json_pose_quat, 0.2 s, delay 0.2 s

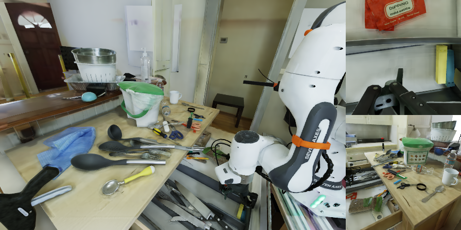R 291 114 -146, -13 -3 -99, -91 40 11, 73. Camera 473 542 440, 22 -87 -44, -96 -27 5
{"arm": {"position": [0.291, 0.114, -0.146], "rotation": [0.062, 0.547, -0.835, -0.022], "gripper": 0.073}}

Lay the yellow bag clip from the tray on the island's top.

{"arm": {"position": [0.288, 0.111, -0.177], "rotation": [0.063, 0.546, -0.835, -0.023]}}
